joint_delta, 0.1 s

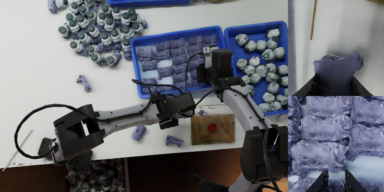R joints 22 118 76 -14 -2 -2, 459 -118 40, 49 24 -84, 42 -91 -1, 22. L joints -55 115 80 -43 1 7, 237 -29 37, 9 -17 -98, -88 -47 0, 32. Camera 97 30 952, 20 5 -98, 26 -97 0

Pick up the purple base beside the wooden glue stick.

R497445502512476520501 L503405484533497475489
